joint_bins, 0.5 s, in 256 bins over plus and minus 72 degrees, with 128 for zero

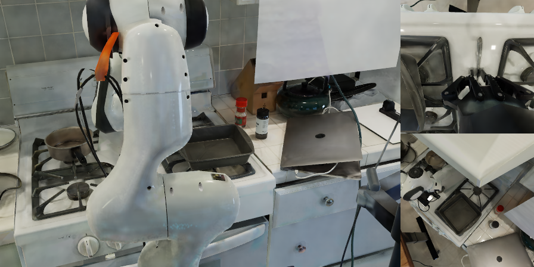R joints 9 20 3 -130 -3 150 -4, 524 112 4, 0 0 -100, -32 95 0, 25. Camera -571 -57 748, 88 -1 -48, -1 -100 0

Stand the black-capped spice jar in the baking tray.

128 127 128 128 128 127 128 84
